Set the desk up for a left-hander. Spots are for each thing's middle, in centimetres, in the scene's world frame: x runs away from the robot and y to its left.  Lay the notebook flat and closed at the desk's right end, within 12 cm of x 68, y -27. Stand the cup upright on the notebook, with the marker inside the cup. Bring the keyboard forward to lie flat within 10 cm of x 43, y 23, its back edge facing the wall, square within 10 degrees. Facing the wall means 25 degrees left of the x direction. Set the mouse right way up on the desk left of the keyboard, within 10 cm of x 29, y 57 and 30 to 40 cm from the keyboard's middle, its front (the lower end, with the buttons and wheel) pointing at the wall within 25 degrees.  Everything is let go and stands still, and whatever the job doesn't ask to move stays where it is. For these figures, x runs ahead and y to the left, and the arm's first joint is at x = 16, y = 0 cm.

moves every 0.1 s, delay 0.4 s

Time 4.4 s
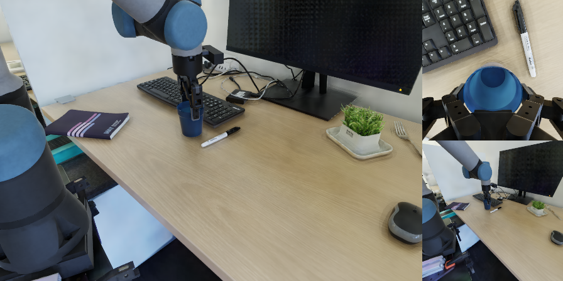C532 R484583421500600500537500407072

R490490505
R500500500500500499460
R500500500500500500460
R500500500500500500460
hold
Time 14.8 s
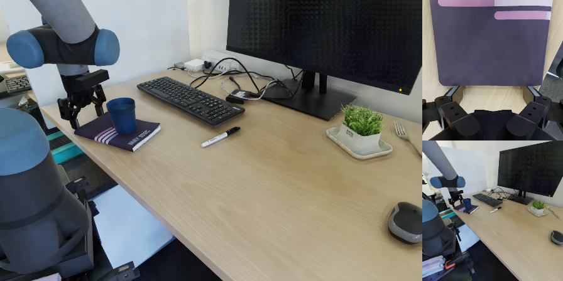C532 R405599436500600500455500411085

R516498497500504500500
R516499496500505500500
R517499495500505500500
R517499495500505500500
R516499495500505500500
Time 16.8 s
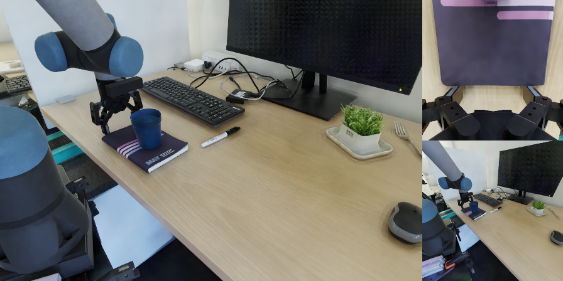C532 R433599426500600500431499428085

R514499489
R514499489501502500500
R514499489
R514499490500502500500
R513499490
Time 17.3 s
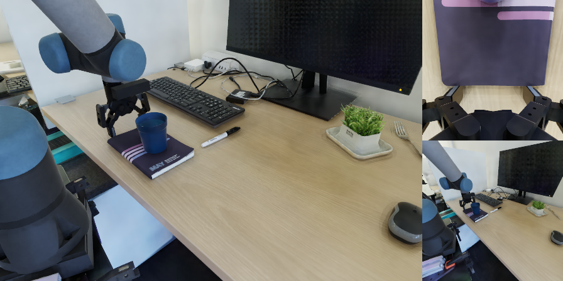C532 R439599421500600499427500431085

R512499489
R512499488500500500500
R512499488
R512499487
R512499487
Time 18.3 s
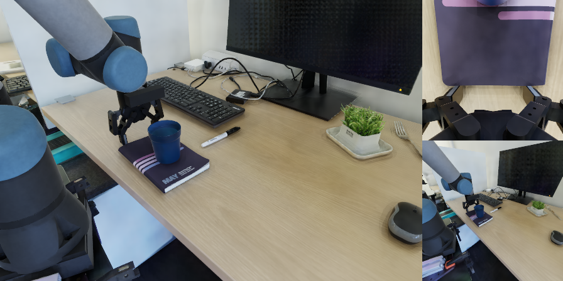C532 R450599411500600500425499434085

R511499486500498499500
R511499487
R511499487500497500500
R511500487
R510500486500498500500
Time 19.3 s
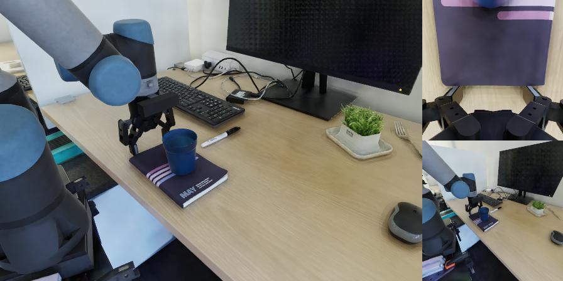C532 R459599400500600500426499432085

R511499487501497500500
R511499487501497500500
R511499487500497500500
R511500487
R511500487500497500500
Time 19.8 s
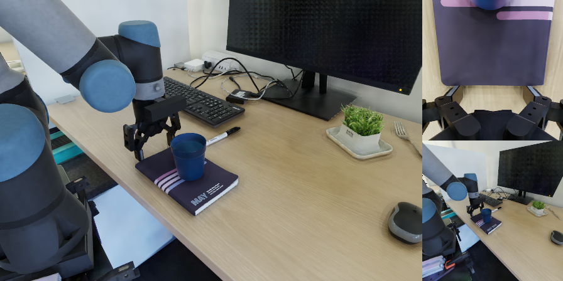C532 R464599394500600500429499430085

R511499488
R512499488
R512499488500498499500
R512500487
R512499487
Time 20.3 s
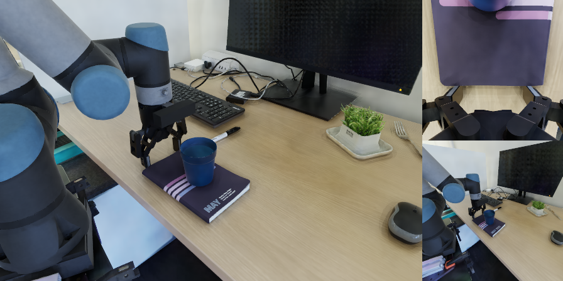C532 R469599388499600500431500427085

R512499487500498500500
R511499488
R512499488
R513499489500499500500
R514499489
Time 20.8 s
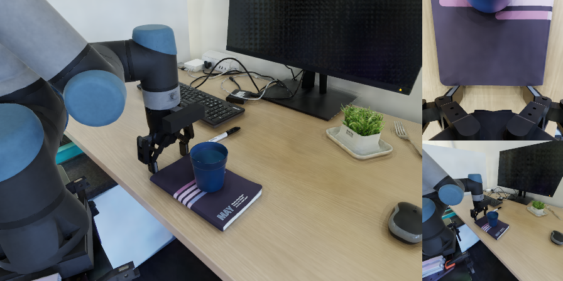C532 R474599383500600500433500426085

R514499489500498500500
R514499488
R515499488
R515499489500499499500
R515498489
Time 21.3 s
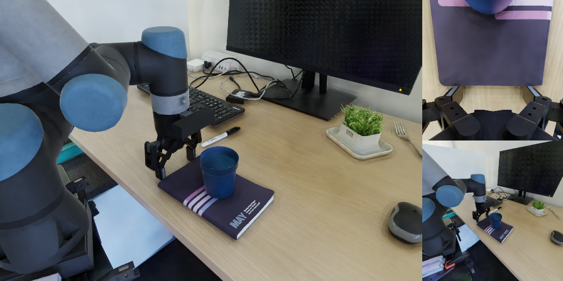C532 R478599377499600500434500425085

R515498489
R516498489
R516498489
R516498489500498500500
R516498488
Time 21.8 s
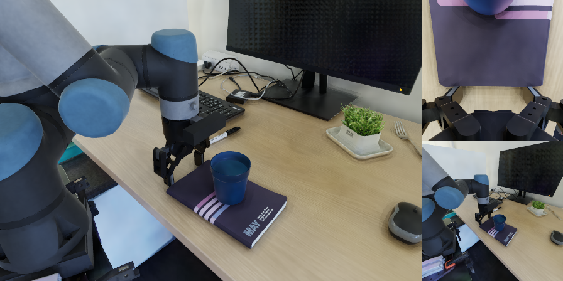C532 R484599372499600500435500424085

R515499489
R515499489
R515499489
R516498488
R516498489
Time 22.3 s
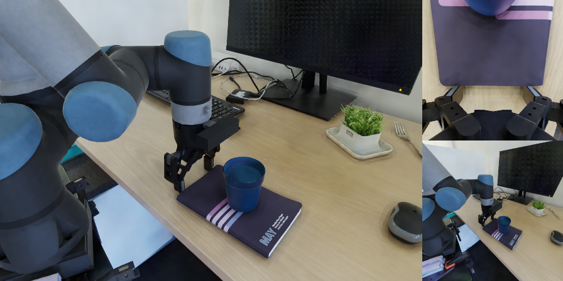C532 R490599367499600500436500423085

R516498489
R516499489
R516498488
R516498488
R516498488
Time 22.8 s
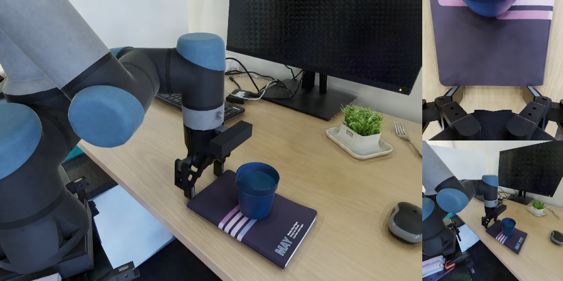C532 R495599363499600500436500423085

R515499489
R516499489
R515498488
R516498488
R516498488
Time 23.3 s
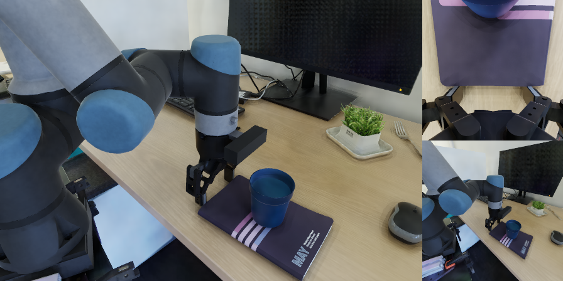C532 R501599358499600500436500423085

R516499488
R516499488
R515499488
R515498488
R515498488
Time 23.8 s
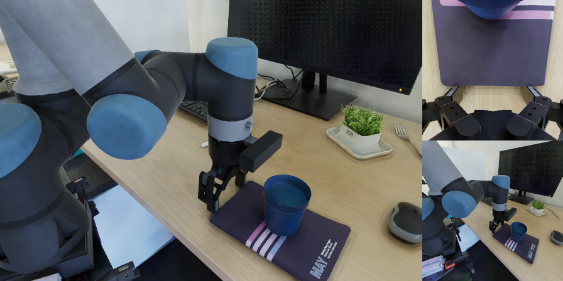C532 R507599354499600501436500423085

R515498488
R515499488
R515499487
R515499487
R515498488
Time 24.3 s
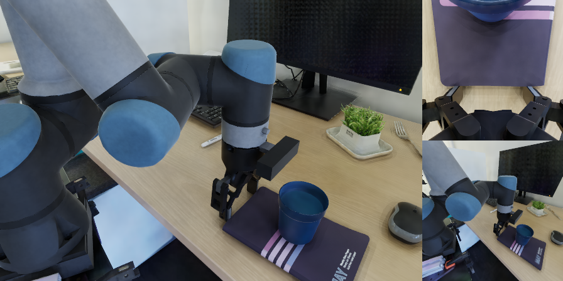C532 R512599349499600501436500423085

R515498488
R515499488
R515499487
R515499488
R515498488499499499500
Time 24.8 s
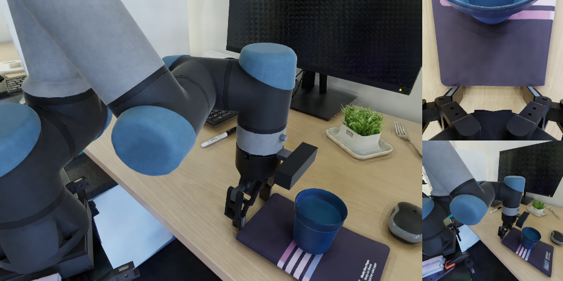C532 R518599344499600501436500423085

R515499488
R515499487
R515499487500499500500
R515498487
R514498488
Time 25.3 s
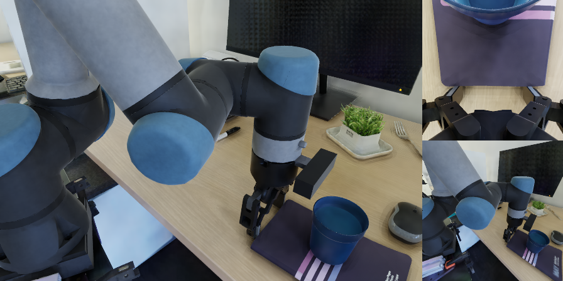C532 R524599339500600500436500423085

R506495495
R497491502
R495478504
R499469502
R503465513498492497486
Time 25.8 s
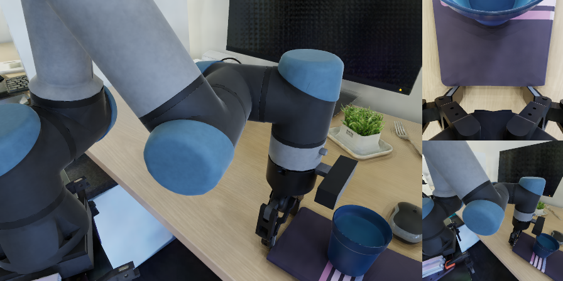C532 R529599334500600500437500423085

R504467527496484494486
R505468538495479492473
R504468538495479492486
R504468538496480491472
R504468537496479491485
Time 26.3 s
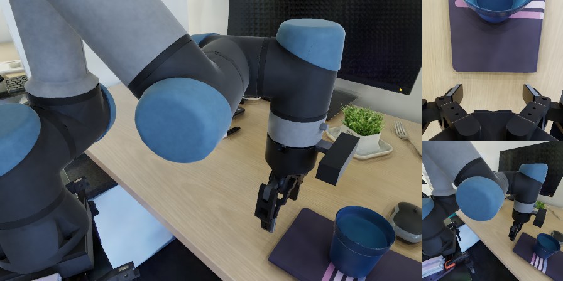C532 R528589338501600499441500420078

R504479524498487494486
R502490510499493497500
R502497500
R502497500
R502498500
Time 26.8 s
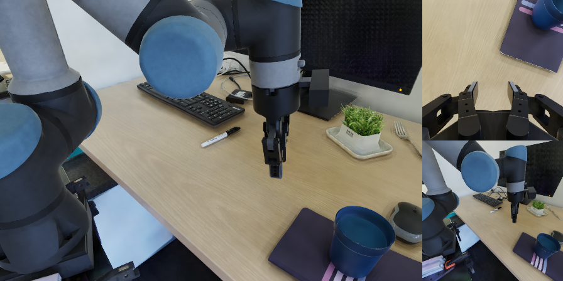C532 R529575356515599495470500404042

R501498500
R501498500
hold
hold
hold
hold
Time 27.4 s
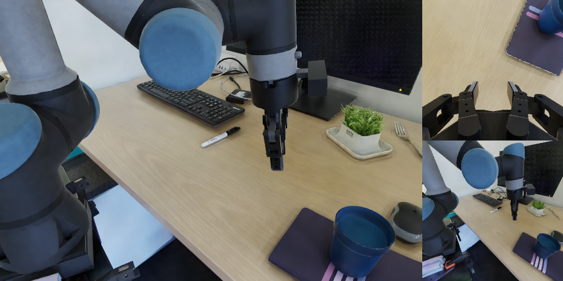C532 R530574356516599495471500404042

R500501502
R500505510501496498500
R499511521501490496500
R497517533502484494500
R493521542502480492500
R487523550503477490500
R481523555503474489500
R474521557503473489500
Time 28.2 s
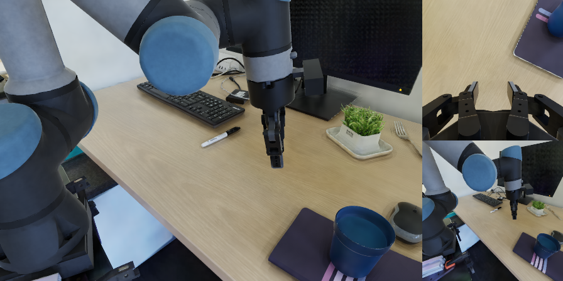C532 R530576360520598497479502402042

R468518557502472488500
R462514555502472488500
R459510551502472488500
R458506545503474488500
R459504538502477489500
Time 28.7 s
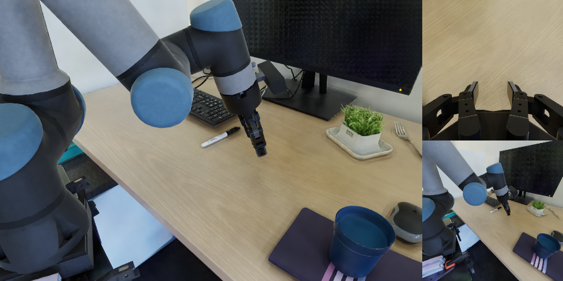C532 R523585383535593512517506402042

R463502530502481491500
R470501521501486494500
R479500513501491496500
R489501505500496498500
R496502501
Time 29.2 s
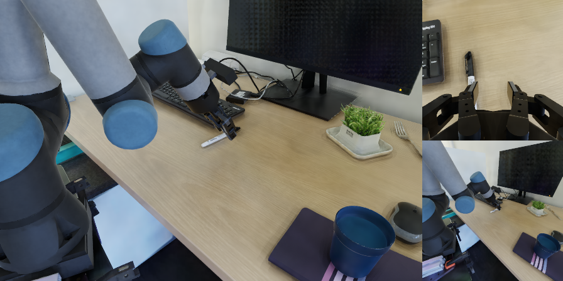C532 R506587404544584531555502417042

R498502500
R498502500
R498501500
hold
hold
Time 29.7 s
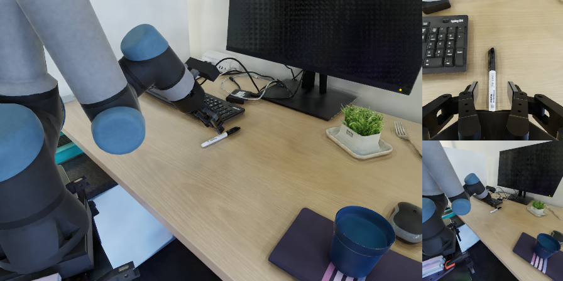C532 R500587409545582537564500423042

hold
R499507499
R499513499
R499517499
R500516500
R499517500
R499512500
R499506500
R500500500
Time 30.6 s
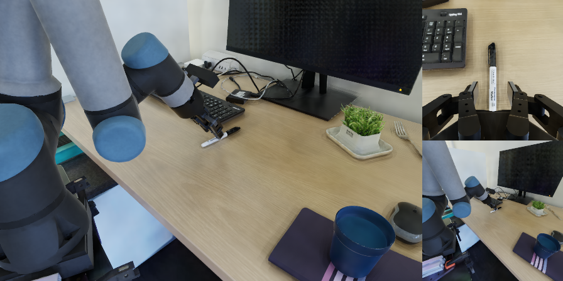C532 R500592409545582537564500423042

hold
hold
R500500500500501500460
R500499500500501500460
R500499500500501500460
R501499500500500500474
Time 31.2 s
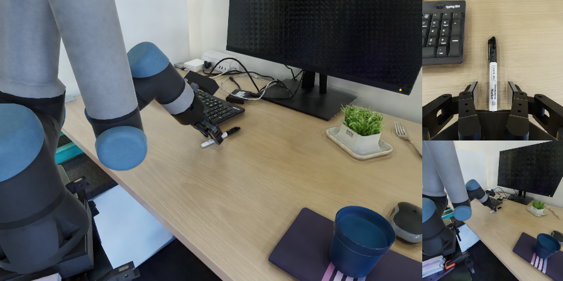C532 R500595409544582536564500423042

R501500500500500500490
R501500500500500500490
R500500500500500500490
hold
hold
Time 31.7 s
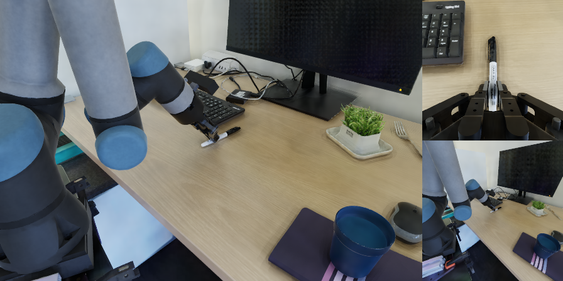C532 R500595409545582536563500423010

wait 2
R500492500
R500484500
R512475492496496505490
R524472485491492511490
R534468479487489514490
R533468479487489513490
R522479486492493507490
R510490494497497503490
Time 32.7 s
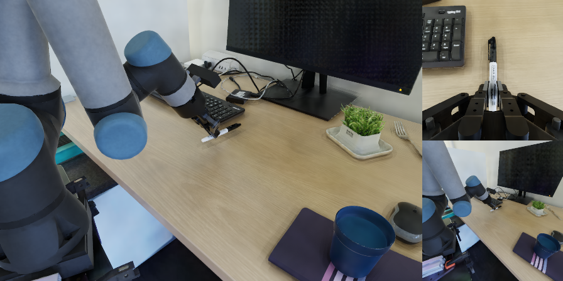C532 R501590407540585535565500424010

hold
hold
hold
hold
R504499496498499499490
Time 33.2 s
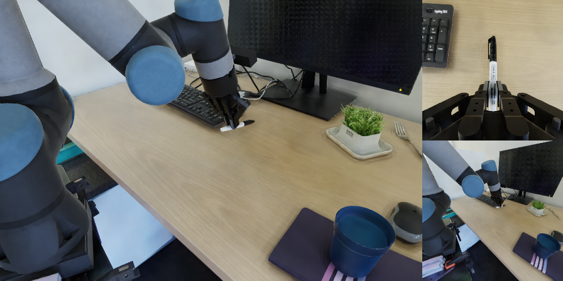C532 R511580401524593526573500432010

R515498486494498499490
R529495469487497500490
R542492452481495501490
R550486435475492503490
R553479422472490505490
R551470411469488509490
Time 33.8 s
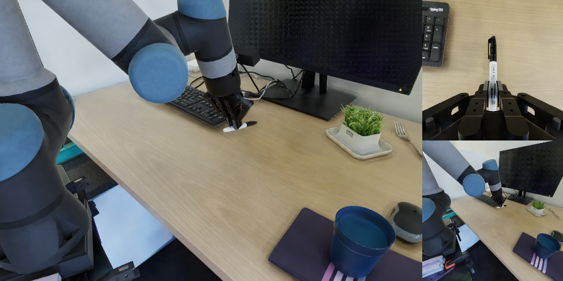C532 R514580398524594523574497433010

R546462404469487513490
R540455401469486517490
R532449402472486519490
R523447408475486520490
R516447418479488521490
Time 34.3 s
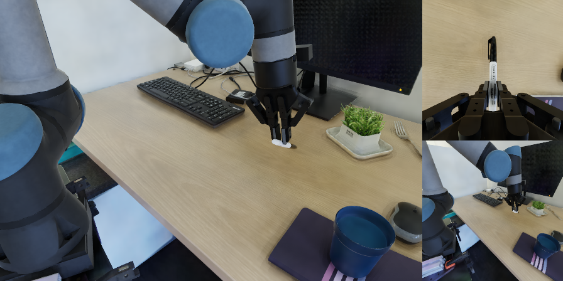C532 R536571366516598486584479450010

R511453432483490519490
R507462448487493516490
R503477467492495510490
R501490485496498505490
R500499496
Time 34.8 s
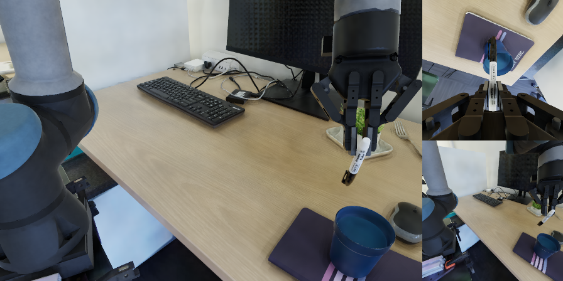C532 R548547325496586449597491476010

hold
hold
hold
R501507500
R501513500
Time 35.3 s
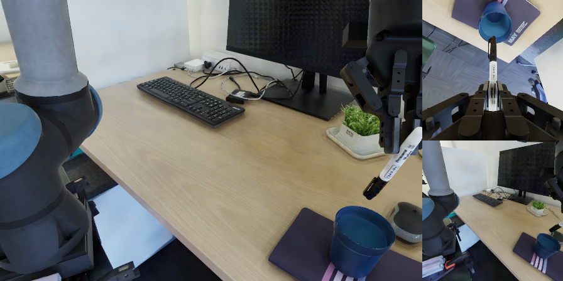C532 R549539314489580441598500482010

R500517500
R499518500
R499518500
R499518500
R499515500
R499515501
R499516501
